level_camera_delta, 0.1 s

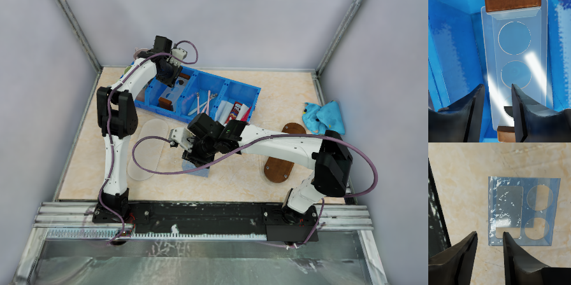R -45 735 341, -55 83 10, 17 -1 99, 30. L -183 764 738, 15 82 56, 86 17 -48, 30. Camera 874, 2 87 49, 100 -2 0

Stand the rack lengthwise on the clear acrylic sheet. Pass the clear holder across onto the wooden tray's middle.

R500500500500500500499 L500484504504494502501
